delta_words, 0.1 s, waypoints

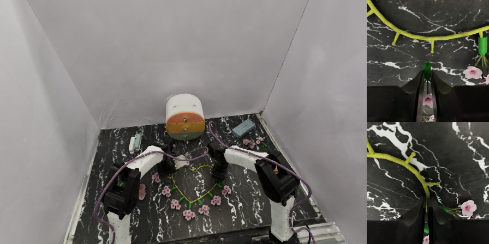R 156 877 421, 6 99 12, 91 0 -42, 5. L -123 847 437, 13 99 8, 27 4 -96, 9. Camera 892, -2 72 70, 100 3 0

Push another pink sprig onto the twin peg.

R left 2 up 1 away 2 tipleft 1 close 5 L right 1 down 14 near 5 tipnear 2 close 9
